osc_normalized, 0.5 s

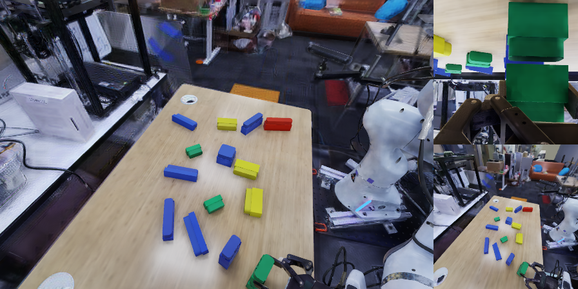R 359 347 96, 80 -41 -44, 45 89 0, 63. Camera 478 506 686, 8 -69 -72, -99 -16 5

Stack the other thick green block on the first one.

[-0.001, -0.001, -0.098, 0.000, 0.000, 0.000, 0.46]
